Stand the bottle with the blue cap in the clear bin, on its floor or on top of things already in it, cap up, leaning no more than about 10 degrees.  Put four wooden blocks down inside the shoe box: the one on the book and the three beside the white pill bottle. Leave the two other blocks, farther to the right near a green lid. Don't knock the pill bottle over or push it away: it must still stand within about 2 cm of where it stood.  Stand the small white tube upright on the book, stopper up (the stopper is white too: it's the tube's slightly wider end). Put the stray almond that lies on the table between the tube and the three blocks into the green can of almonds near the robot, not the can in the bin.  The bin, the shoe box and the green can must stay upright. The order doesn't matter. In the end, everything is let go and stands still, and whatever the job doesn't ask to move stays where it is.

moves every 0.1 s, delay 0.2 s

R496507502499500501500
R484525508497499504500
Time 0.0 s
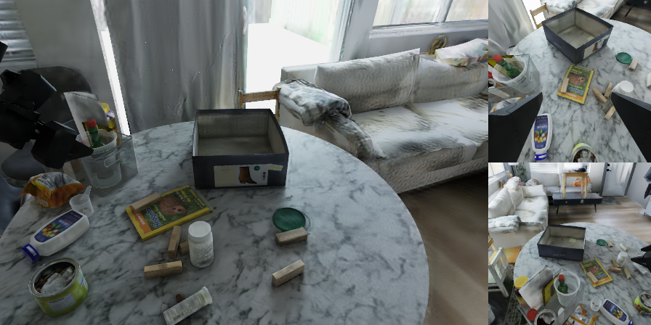C534 R425576370542567562582502443087

R468549512494498508500
R453569511491497510500
R442580504489496510500
R440584493488497508500
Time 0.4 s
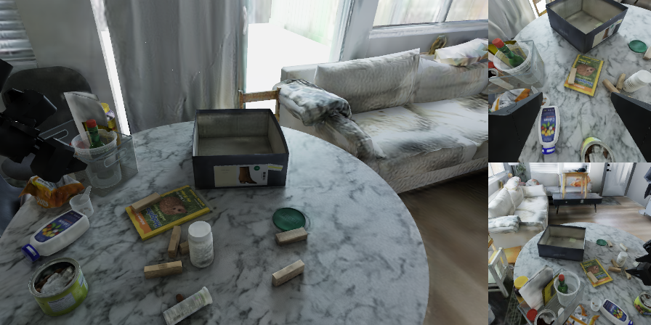C534 R413593373533575557583505445086

R442580481487497505500
R452569474488497503500
R465552475492497501500
R480531482495499500500
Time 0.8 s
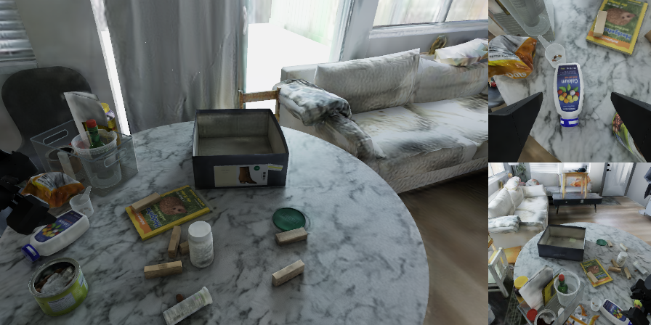C534 R390625366525586544586502448086

R492512493
hold
hold
hold
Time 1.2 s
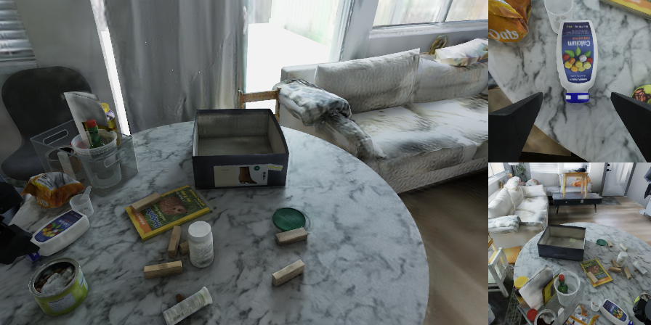C534 R386632361524588540586499449086

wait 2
R501507500
R502521500500499500500
R503532498
R502528497500499499500
R501513499
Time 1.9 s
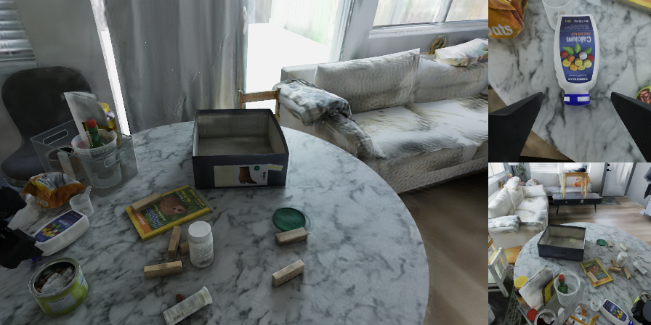C534 R386639361524588541586499450086

R500503500
hold
hold
hold
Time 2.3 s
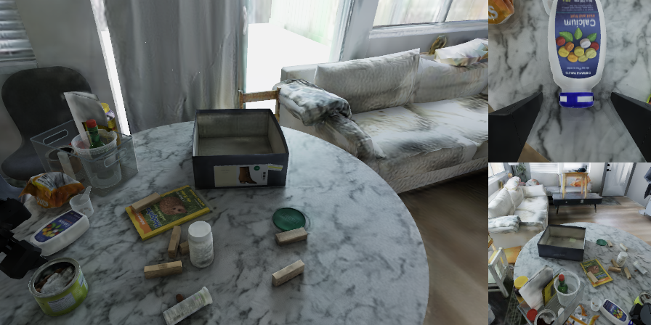C534 R387642361525588541587499450086

R500500500500500500460
R500500500500500500460
R500500500500500500460
R500500500500500500460
R500500500500500500464
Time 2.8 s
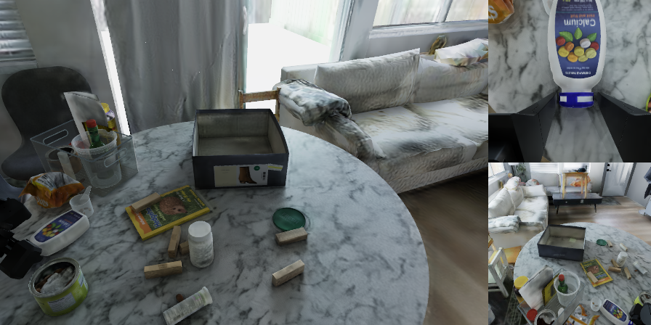C534 R387642361525588541587499450044

R500500500500500500466
R500500500500500500467
R500500500500500500467
R500486500500501501490
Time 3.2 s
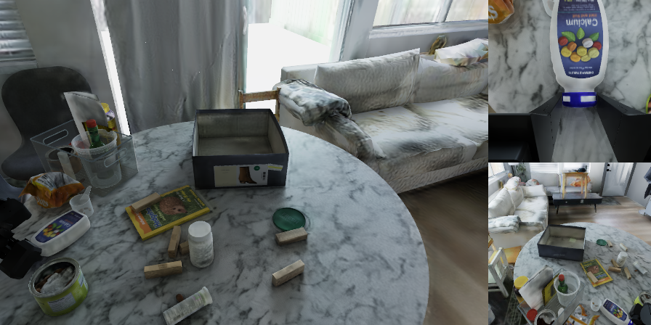C534 R387642361525588541587499450035

R500473499501502502490
R500467501505507506490
R500470501508512509490
R499472501509515511490
R499472501509515511490
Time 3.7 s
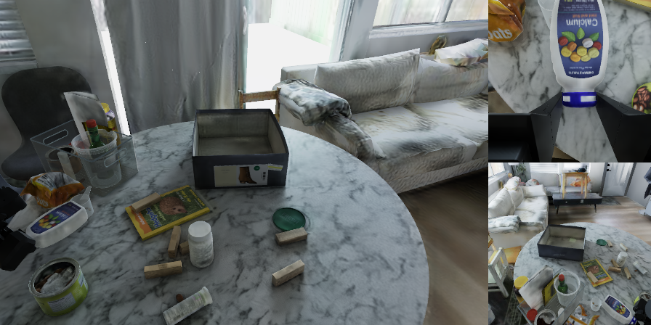C534 R387633361523588542583504445035

R500472500509515512490
R499471500509515512490
R499472500508514512490
R499472501508514512490
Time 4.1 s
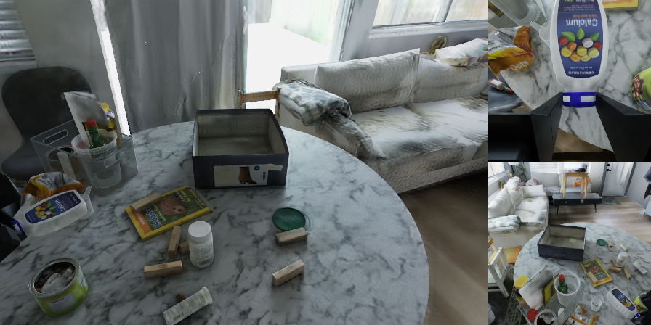C534 R387622361519586548568523430035

R500471501509514513490
R499471501509514513490
R500475500507512511490
R500479500505509508490
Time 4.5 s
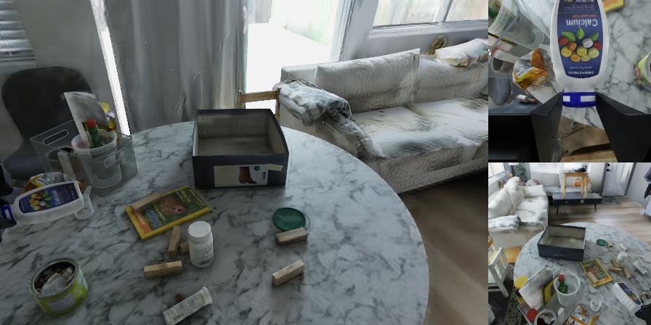C534 R387611361515583553547541422035

R500488500503505504490
R499496500501502502490
hold
hold
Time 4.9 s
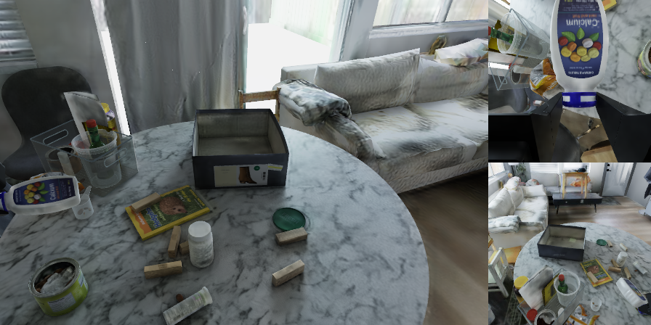C534 R387605361514582556533550420035

R500498502
R499496505502502502490
R499493509503504504490
R498489514504506506490
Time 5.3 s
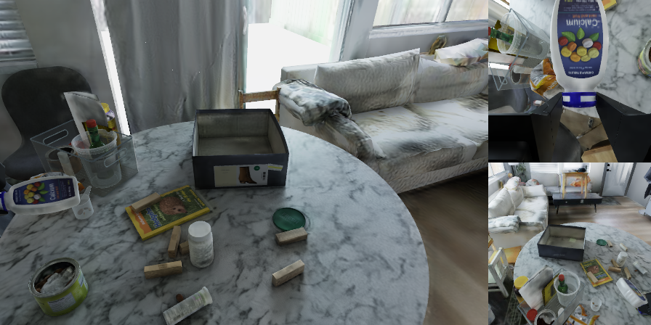C534 R387604362514582556533550420035

R497486518505507508490
R496483522506509510490
R496482526506511512490
R496479530507512514490
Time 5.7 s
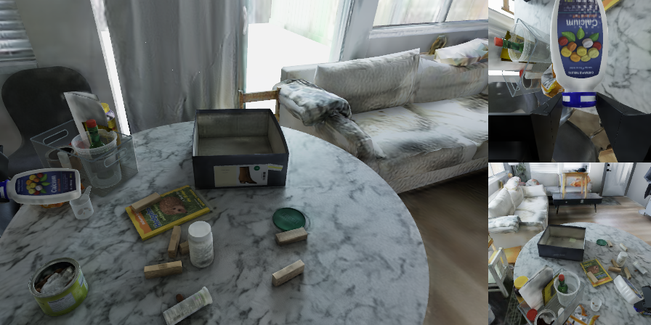C534 R386599368512579560519557420035

R495479533508512515490
R494478536508513517490
R493478538508514519490
R492478541508514520490
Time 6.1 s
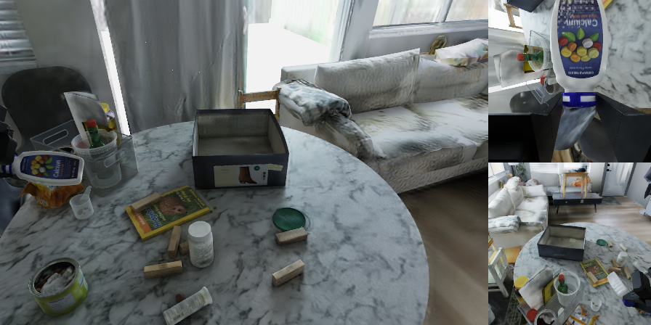C534 R384592381507575565492566425034

R491479542508514520490
R490479543508514521490
R489480544508515523490
R488482544507514524490
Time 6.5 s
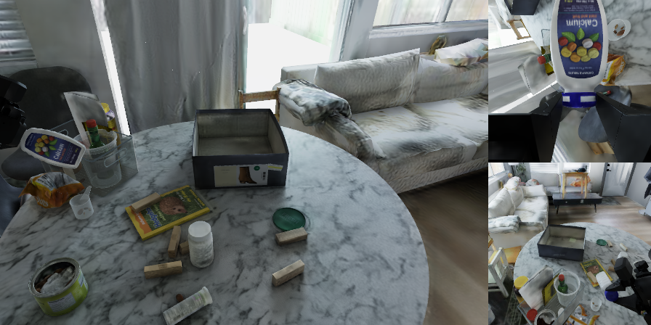C534 R382585396502571571463567435034

R487485544507513524490
R487486543507512523490
R487487542506511523490
R486489540505511523490
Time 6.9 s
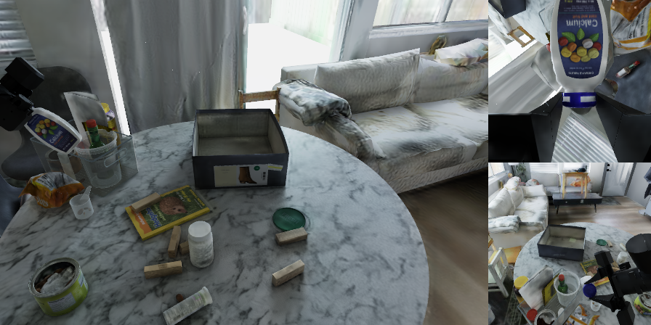C534 R377579415496563578429553454034

R486491537504510523490
R487493535504509522490
R487494532504508520490
R488495529503507519490
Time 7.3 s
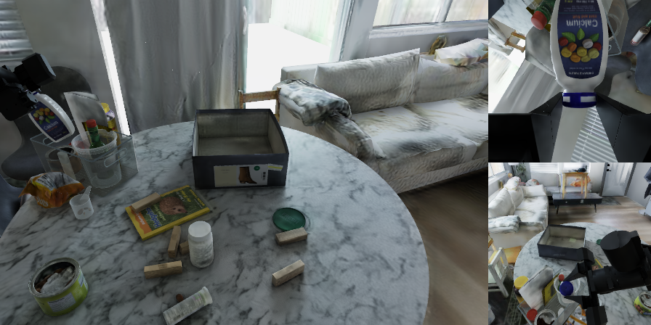C534 R371576430490556582410530468034

R488496525503506517490
R489497522502505515490
R491498518502504513490
R492498514502503510490
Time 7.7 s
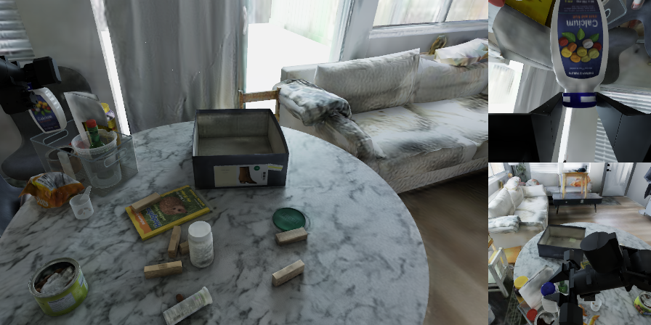C534 R367576440486551585403511478034

R495500510501502508490
R497498506501501505490
R499499503
hold
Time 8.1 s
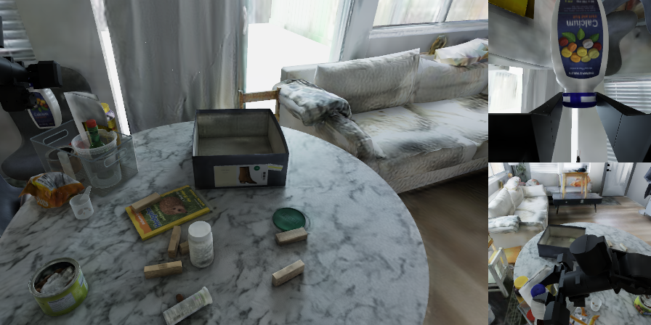C534 R364576445483548586402498482034

hold
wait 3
R499505501
R500519504
R500537505
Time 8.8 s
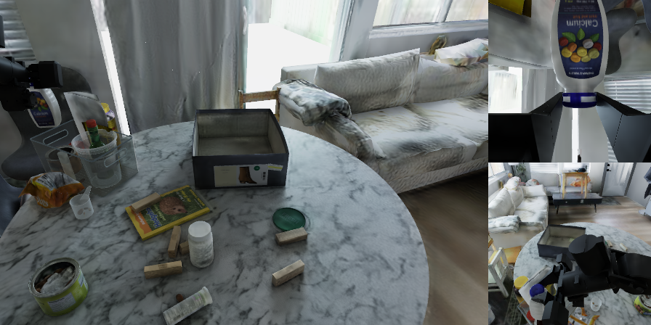C534 R364576446483548586402498482034

R500550504
R500554500
R501547497
R501529496
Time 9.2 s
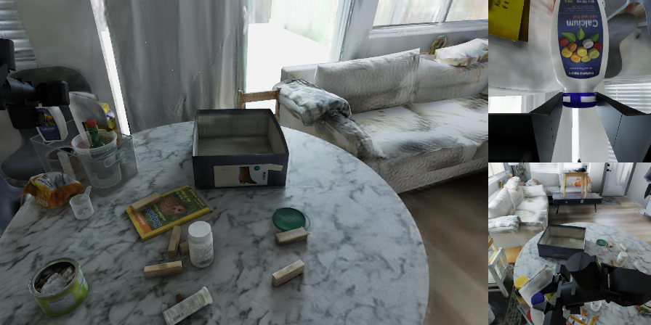C534 R364591447483548586402498482034

R501512498
hold
hold
hold
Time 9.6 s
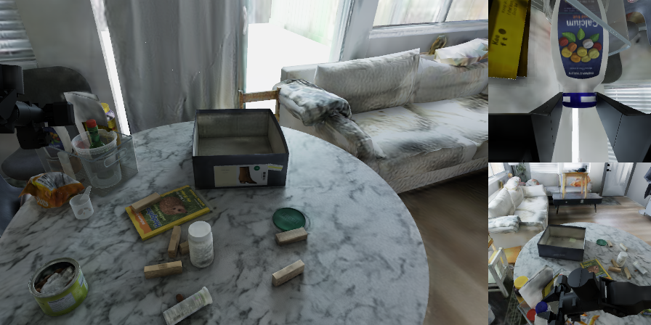C534 R364602445483548586402498482034

hold
R500501500
R500502500
R500505500
R500506500
R500504500
R500504500
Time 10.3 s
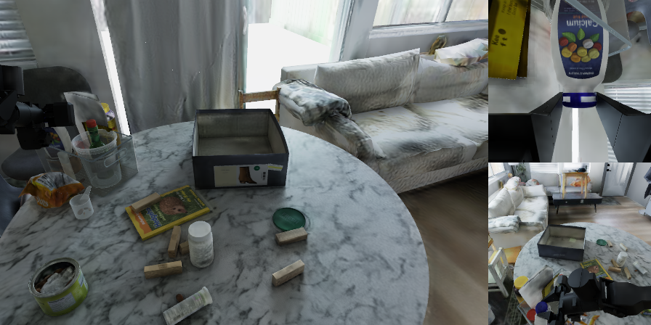C534 R364603445483547587402498482034

R500505500
R500507500
R500507499
R500506499
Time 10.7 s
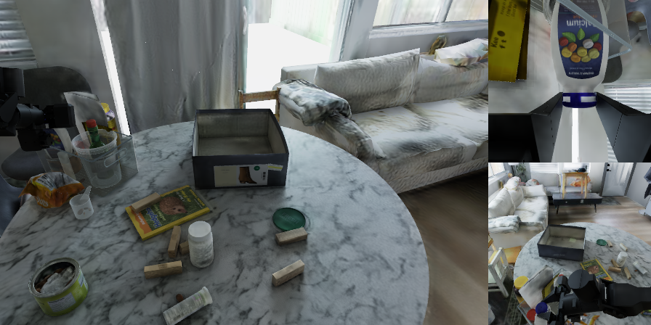C534 R364603446483547587402498482034

R500506500
R500506500
R500505500
R500505500
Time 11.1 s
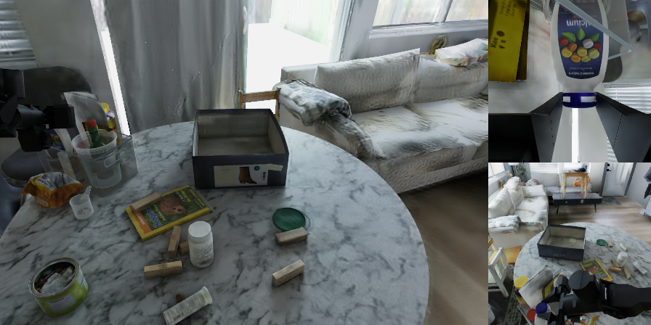C534 R364604446483546587402498482034

R500504499
R500504499
R500503500
R500500500
R500500500
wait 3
R500501500500500500525
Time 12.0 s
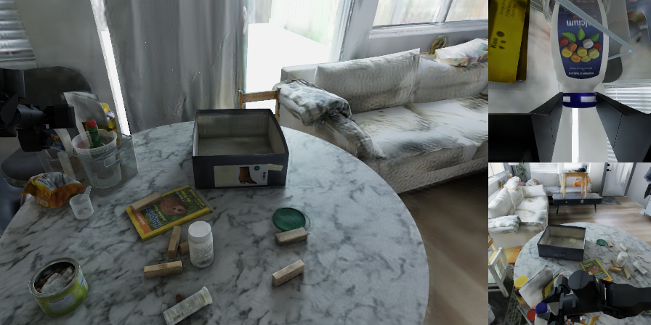C534 R364604446483546587402498482034

R500501500500500500525
R500501499500500500524
R500497500
R503486492
R506478484
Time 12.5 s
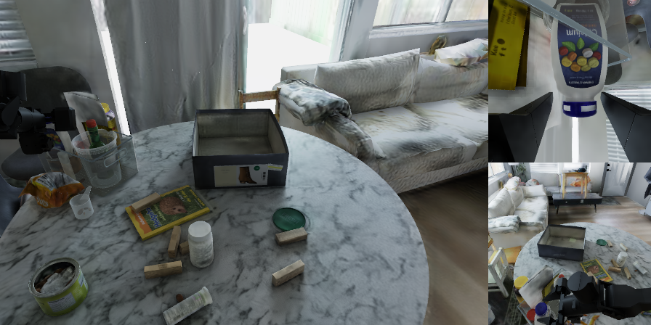C534 R364606445483548586402498482059

R515470476499500493500
R522468472498499487500
R515479482498499490500
R505492495500500496500
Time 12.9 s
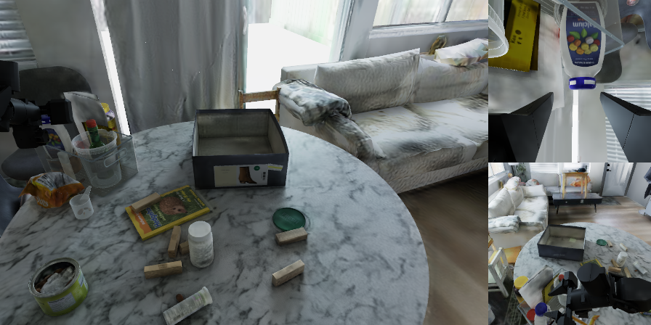C534 R368597439485549586402502481059

hold
hold
hold
R515489490498499493469
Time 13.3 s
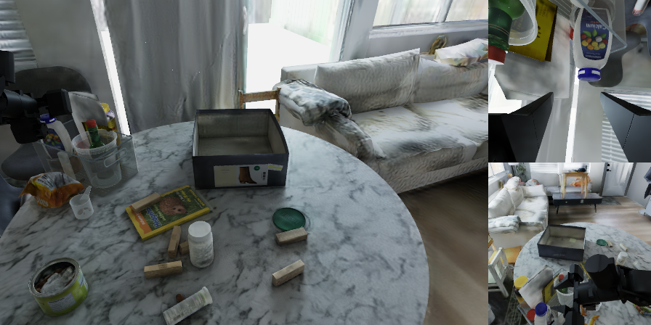C534 R371593436488550586402509481059

R528477480496498485469
R530475478496498484484
R524478482497498487506
R511490490499499494500
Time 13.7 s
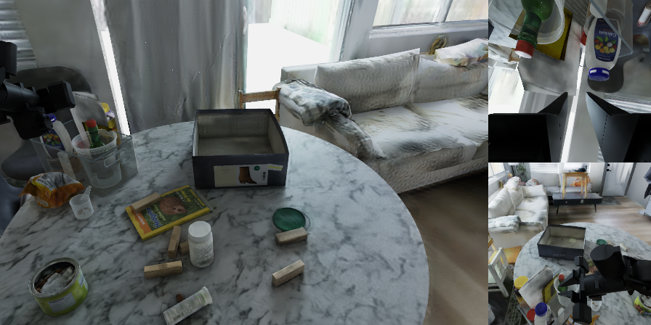C534 R380586430494555583405523478027

R504496497
hold
hold
hold
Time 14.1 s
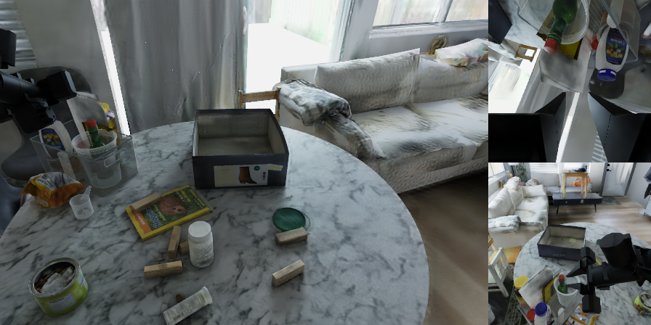C534 R382583428496556583407527477027

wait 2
R502500500499500498500
R504502500499499496500
R506503500498498495500
R507506501497498494500
R508506501497497492500
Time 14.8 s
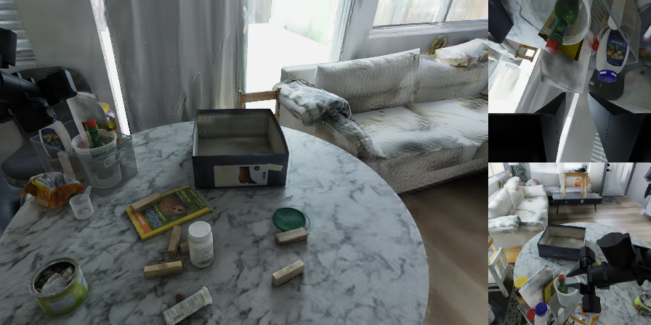C534 R383583428497557582408530476027

R510507501497496490500
R513508500496496489500
R514509500495495488500
R515510500495494487500
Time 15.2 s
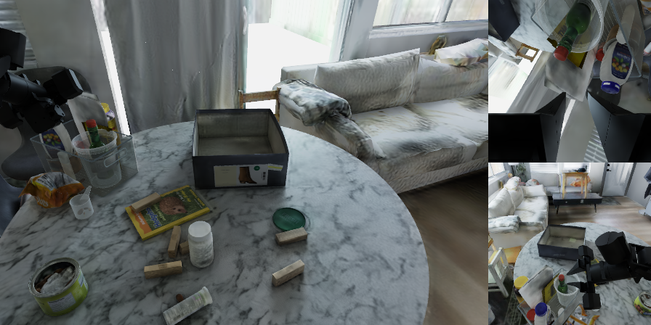C534 R388586428500561579414540469027

R517510500495494486500
R519512499493493486500
R520513498492492485500
R520513497492491484500
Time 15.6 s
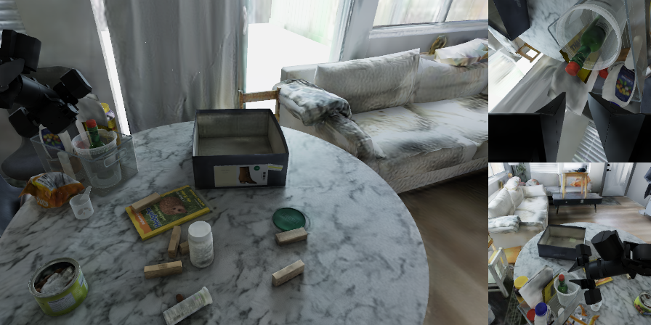C534 R395590428505566575426552458027

R521514497492491483500
R523514496491490483500
R523515495490489484500
R524515495489488484500
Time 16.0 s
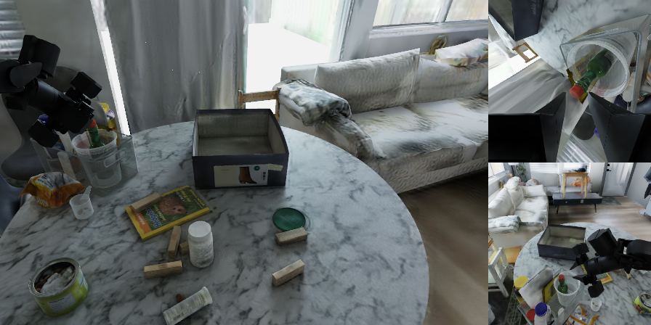C534 R403595427510572568445561443027

R524516494488487484500
R525516493488486483500
R525517491487486484500
R525516490487485484500
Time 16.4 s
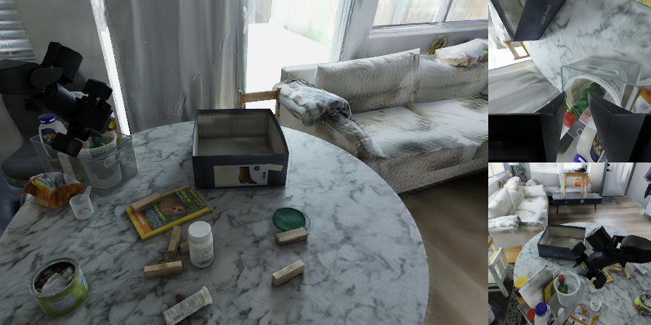C534 R411600425514579560467561428027

R525516489487484485500
R525516488486484486500
R525516487485483487500
R525516486485482488500
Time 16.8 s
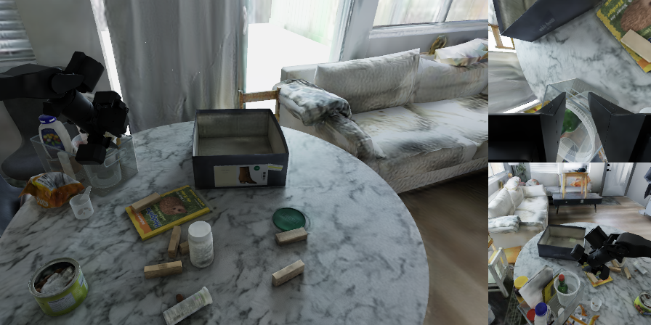C534 R421607421519585550497551414027

R524516486486482488500
R524516485485482489500
R523516484485481490500
R522515483485481492500
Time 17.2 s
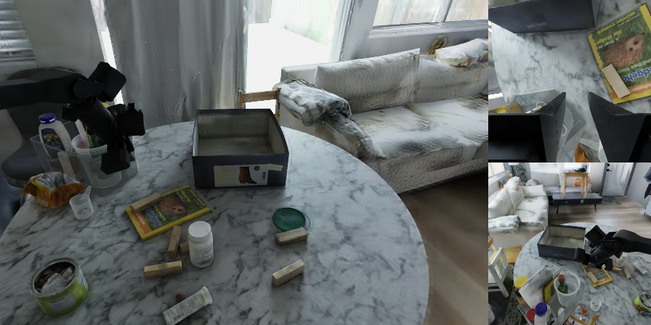C534 R431613416522590538526532409027

R521515483485481493500
R521515482485480494500
R520514482486480494500
R519513482486480495500
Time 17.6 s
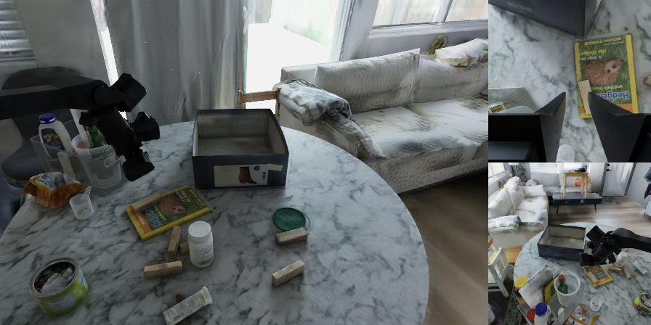C534 R440619409523594526552510415027

R518512482486481496500
R517512482487482498500
R516512482488481498500
R515512482488482499500
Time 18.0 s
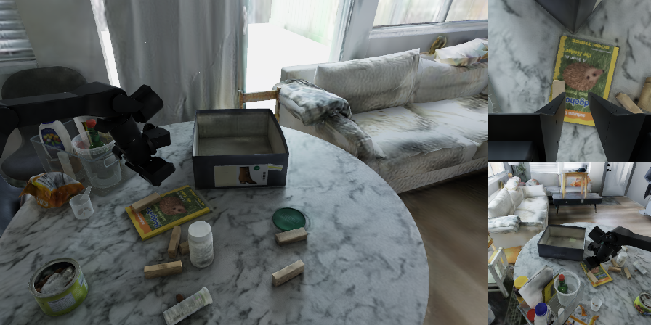C534 R448625401523596513575491435027

R514511482488482500500
R512510482489483500500
R511509483490484501500
R511509484491485501500
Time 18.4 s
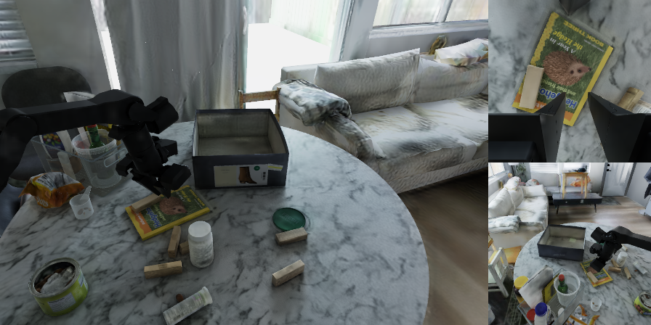C534 R453629395521598505588484455027

R510508485491486502500
R509507487492486502500
R508506487493488502500
R506506488494489502500
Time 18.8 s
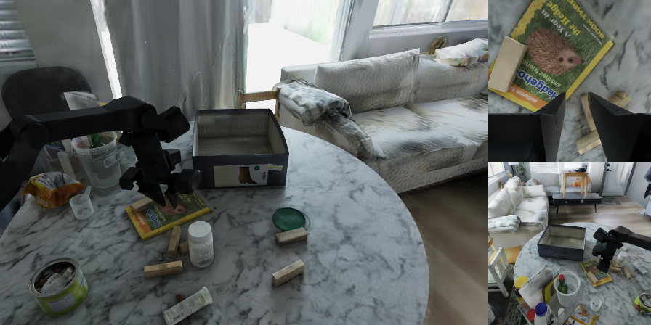C534 R457632389518598498595482476027

R505506490495490502500
R505504491496491502500
R504503493496493501500
R503503494497494501500
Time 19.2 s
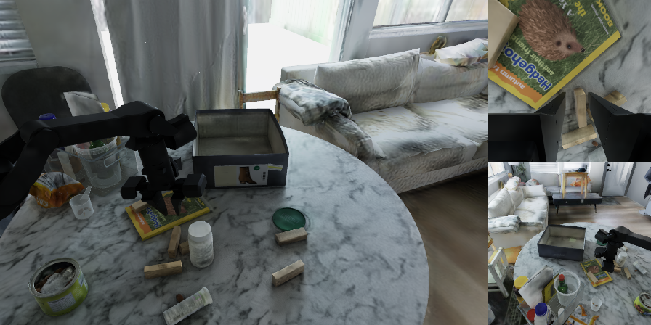C534 R459635384516599493598484493027

R502502496498496501500
R501502498
hold
hold
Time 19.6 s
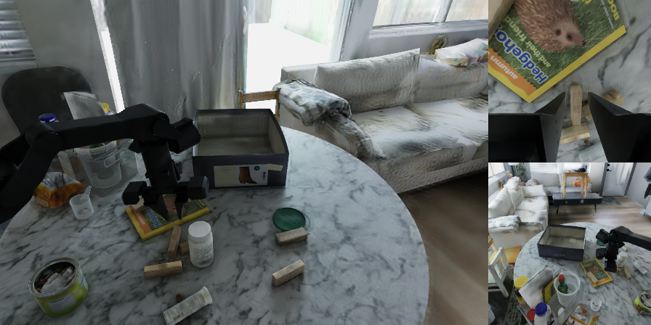C534 R460635382515598491599485499027

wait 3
R502508500
R505525499500499499500
R504530498
R503519499
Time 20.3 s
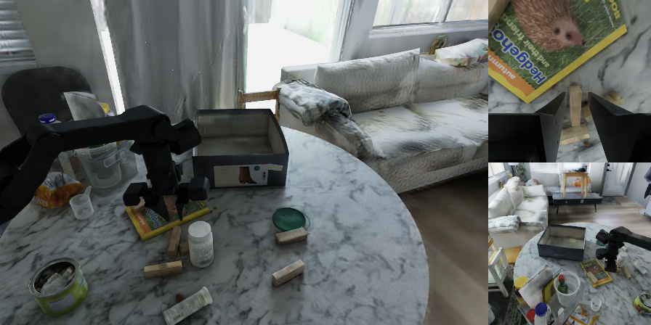C534 R461638382515598491599485499027

R501504500
hold
hold
hold
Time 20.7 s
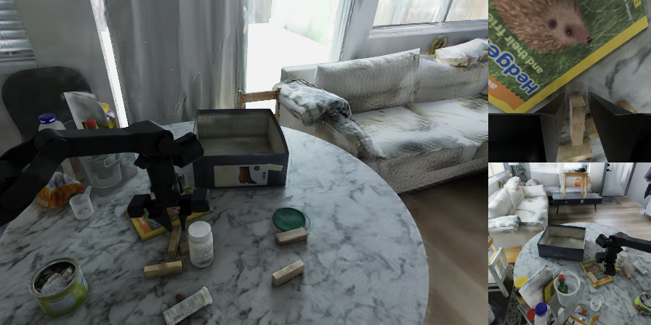C534 R461644381515598491599485500027

R500499500500500500473
R500499500500500500473
R500499500500500500487
R500500500500500500489
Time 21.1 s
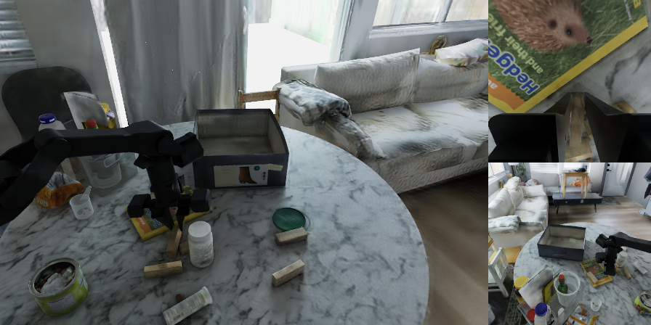C534 R462644381515598491599485500012

R500500500500500500489
R500500500500500500489
R500487501
R500474502501500499490
R500463507507500495490
R500459509512501492490
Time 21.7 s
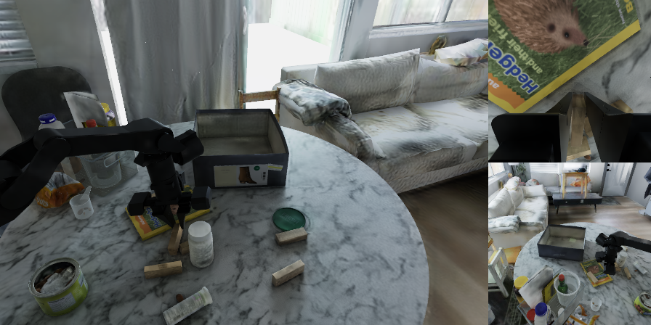C534 R462639382516598491599484500012

R500462514516501491490
R500464516516501491490
R500466519516500491490
R501466520516499491490
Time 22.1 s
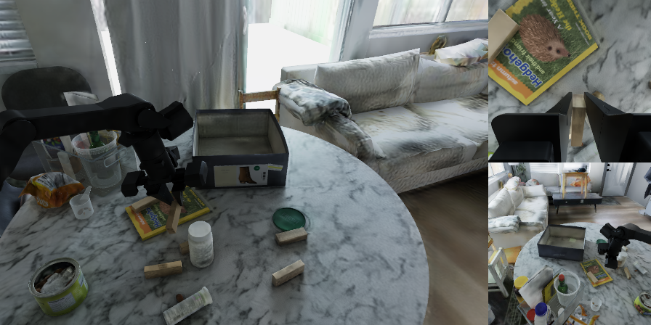C534 R462625386526596507596474495012

R501467523517499491490
R501468524517499491490
R500470526517498491490
R500471527516498492490
